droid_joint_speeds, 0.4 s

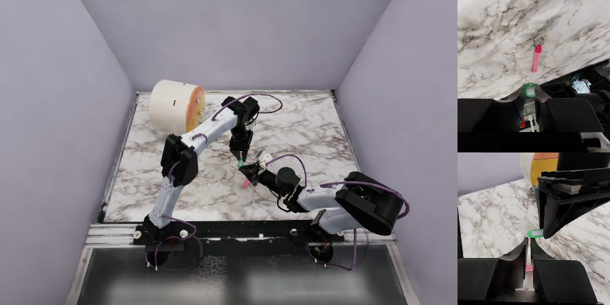R joints 49 83 13 67 -5 -1, 231 -18 117, 60 80 -7, 80 -60 0, 8. L joints -43 129 123 -80 15 -25, 279 -18 124, -10 -23 -97, -29 -93 25, 20. Camera -113 44 852, 49 -1 -87, -1 -100 0

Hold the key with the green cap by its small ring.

[-0.48, -0.59, 0.16, -0.86, -0.78, -0.13, 0.86, 0.26, -0.36, -0.58, 0.46, 0.65, -0.02, 0.91]
